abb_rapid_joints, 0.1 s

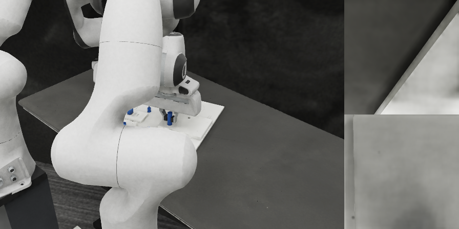R joints 34 34 -1 -120 1 149 61, 466 60 44, -7 -4 -100, 29 -96 2, 15. L joints 8 39 5 -112 -25 121 30, 499 322 21, -36 -40 -85, 73 -68 1, 0. Camera -382 -705 840, 62 55 -57, 66 -75 0
T_ROB_R: MoveAbsJ [34.3,33.7,-0.8,-119.7,1.2,148.7,61.0], vmax, fine, tool0;
T_ROB_R: g_MoveTo 15.0;
T_ROB_L: MoveAbsJ [8.2,39.2,5.3,-112.1,-24.7,121.2,30.1], vmax, fine, tool0;
T_ROB_L: g_MoveTo 0.0;

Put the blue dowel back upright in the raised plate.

T_ROB_R: MoveAbsJ [34.5,33.2,-0.9,-124.3,1.1,158.1,61.3], vmax, fine, tool0;
T_ROB_R: g_MoveTo 0.0;
T_ROB_L: MoveAbsJ [7.4,32.5,6.5,-115.1,-23.0,117.9,28.4], vmax, fine, tool0;
